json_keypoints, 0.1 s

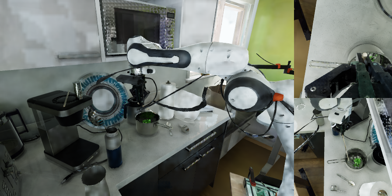R 682 -117 267, -5 -2 -100, 97 -22 -4, 6. Camera 331 525 586, 41 -84 -36, -90 -43 -1
{"arm": {"points": [687.4, -114.5, 386.8, 669.2, -114.4, 267.5, 694.5, -120.2, 266.4]}}

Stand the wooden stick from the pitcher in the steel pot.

{"arm": {"points": [702.3, -125.8, 352.7, 688.2, -130.8, 233.2, 707.8, -134.6, 232.7]}}
